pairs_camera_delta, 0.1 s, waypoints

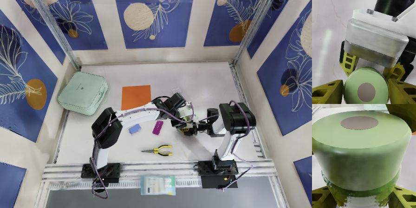R 150 125 996, -96 0 30, 16 -84 52, 50. L 148 88 935, 57 32 76, 20 84 -50, 46. Camera 959, -3 -51 -86

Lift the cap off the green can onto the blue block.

R: position x=+0 y=+4 z=+7 rotation rx=-0.2 ry=+0.0 rz=+0.0 grip=-10 | L: position x=-3 y=-7 z=-14 rotation rx=-0.2 ry=+0.3 rz=+0.0 grip=-7
